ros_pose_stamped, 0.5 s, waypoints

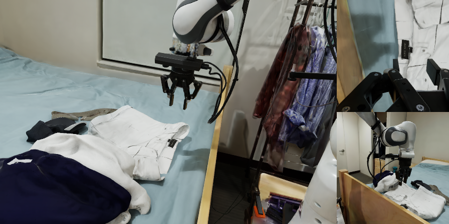R 453 -186 226, -1 0 -100, 100 7 -1, 45. Camera 195 526 522, 35 -85 -40, -90 -42 11
pose: {position: {x: 0.4532, y: -0.1857, z: 0.2256}, orientation: {x: -0.681, y: -0.733, z: 0.003, w: 0.002}}
gripper: {position: 0.0455}

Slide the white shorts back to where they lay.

finished: true
